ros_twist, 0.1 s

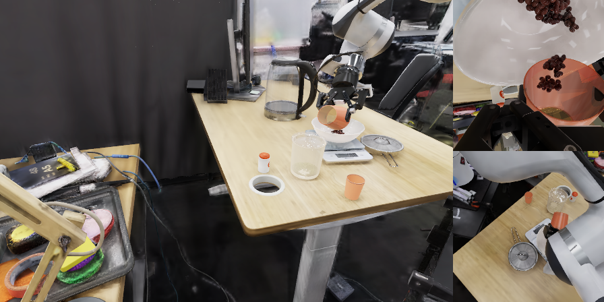R 535 -213 107, -25 73 -63, -96 -11 25, 71. Camera 207 528 411, 65 -58 -48, -67 -74 -2

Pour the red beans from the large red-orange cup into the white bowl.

twist: {linear: {x: 0.000, y: 0.000, z: 0.000}, angular: {x: 0.00, y: 0.00, z: 0.00}}
gripper: {position: 0.031}
